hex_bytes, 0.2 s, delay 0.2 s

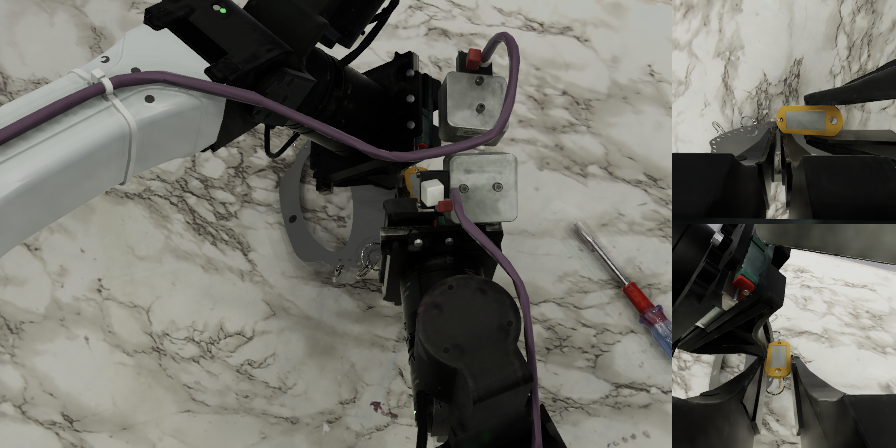R 69 633 286, -5 16 99, 100 1 5, 20. L 51 657 320, 66 75 0, -2 2 -100, 2. Camera 755, 0 92 38, 100 0 0

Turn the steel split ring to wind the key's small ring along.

7FC7EA8068018057FDFFF8087FF800800800800FFF
